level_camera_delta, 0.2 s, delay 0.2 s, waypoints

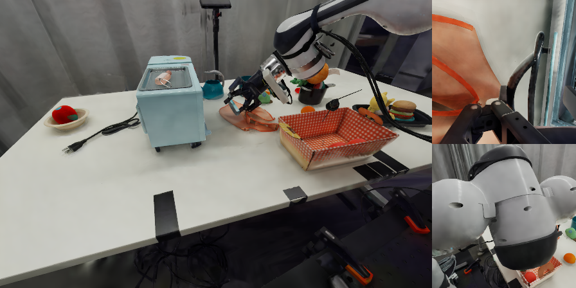R 54 311 626, -74 66 -14, -65 -75 -12, 67. Camera 382, -1 61 79, 100 2 0

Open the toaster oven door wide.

R499499499500500501499
